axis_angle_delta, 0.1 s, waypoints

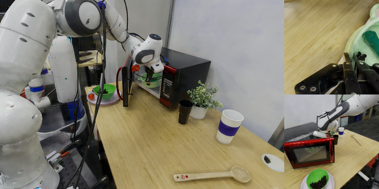R 732 189 135, 19 30 -94, 82 48 32, 7. Camera 56 -472 596, 59 63 -50, 74 -68 1

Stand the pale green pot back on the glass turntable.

position: 2.0 1.8 -1.3; rotation: 0.35 0.03 -0.94 10.5; gripper: 0.0
